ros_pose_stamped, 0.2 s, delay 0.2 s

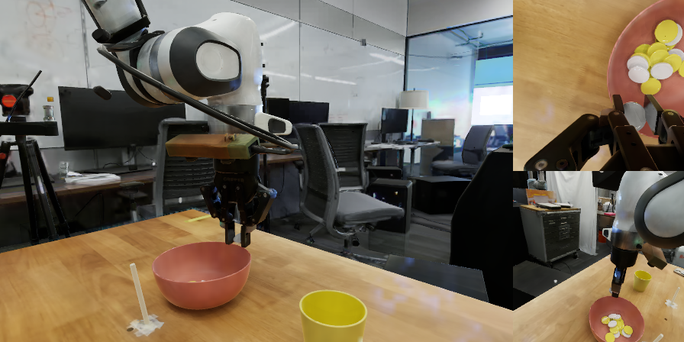R 578 69 108, 0 0 -100, -37 93 0, 28. Camera 270 -352 296, 63 76 -14, 77 -64 -2
pose: {position: {x: 0.5784, y: 0.0693, z: 0.1083}, orientation: {x: 0.191, y: -0.982, z: 0.000, w: 0.000}}
gripper: {position: 0.0280}

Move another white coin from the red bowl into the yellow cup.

pose: {position: {x: 0.5739, y: 0.0307, z: 0.1123}, orientation: {x: 0.149, y: -0.989, z: 0.001, w: 0.001}}
gripper: {position: 0.0000}
